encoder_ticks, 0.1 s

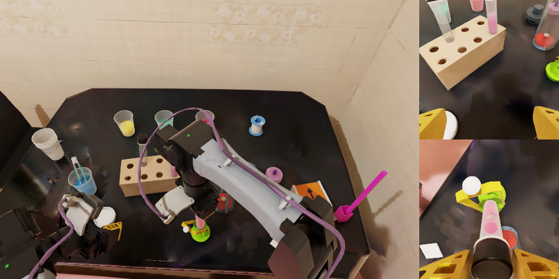R joints 49 110 110 -92 -2 -85, 228 16 181, -4 -1 -100, 73 68 -3, 30. L joints 42 35 34 -60 56 56, 189 235 173, 75 -43 -50, -50 -86 -1, 68. Camera -61 -31 788, 64 4 -77, 7 -100 0
2601,3305,3302,1006,2029,1086,30,2521,2445,2432,1366,2681,2690,68

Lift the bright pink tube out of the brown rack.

2604,3296,3279,1029,2028,1090,0,2521,2445,2432,1366,2681,2690,68
